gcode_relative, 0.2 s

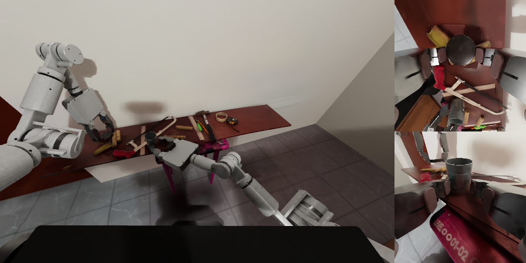R 560 251 39, 55 79 -28, 81 -58 -3, 64. L 596 553 61, -3 -1 -100, 100 -4 -3, 69. Base. Camera 59 0 633, 71 0 -70, 0 -100 0

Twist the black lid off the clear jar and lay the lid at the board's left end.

T1 G91 G1 X0.0 Y0.0 Z0.0 A0.0 B0.0 C0.0 S64.1
T2 G91 G1 X-18.9 Y104.6 Z-5.5 A0.1 B-0.5 C1.7 S68.3
M100 (base) 0.0 -0.1 0.1
